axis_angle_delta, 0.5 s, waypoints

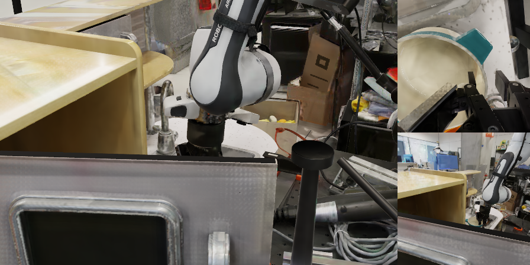R 507 -131 63, 2 11 -99, -98 21 0, 32. Camera 90 635 626, 43 -79 -44, -88 -48 0

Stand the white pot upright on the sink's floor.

position: 0.1 -0.1 -0.1; rotation: -0.60 0.16 -0.79 0.3; gripper: 0.0
